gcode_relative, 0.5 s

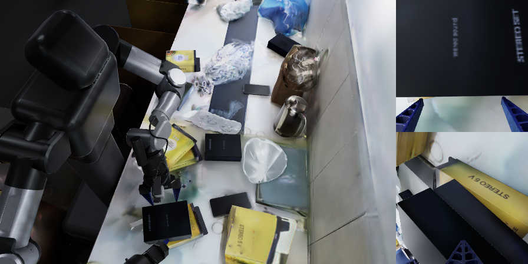R 340 -293 130, 32 64 -70, -56 -46 -69, 0. L 293 -161 146, 25 -47 -85, -93 -35 -8, 89. Camera 491 -474 1159, -11 54 -84, 98 21 0

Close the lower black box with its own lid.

T1 G91 G1 X0.0 Y1.8 Z-12.2 A-4.1 B1.3 C-0.2 S0.0
T2 G91 G1 X-0.3 Y2.6 Z-20.6 A-4.1 B1.2 C-0.2 S89.5
